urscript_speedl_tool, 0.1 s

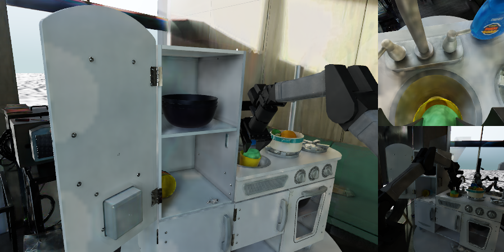R 239 287 818, -16 80 57, 96 0 27, 47. Camera 323, 1 23 97, 100 -3 0

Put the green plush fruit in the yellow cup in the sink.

speedl(in_tool([-0.018, 0.003, 0.018, 0.02, -0.02, 0.01]), a=5)
rq_move(111)
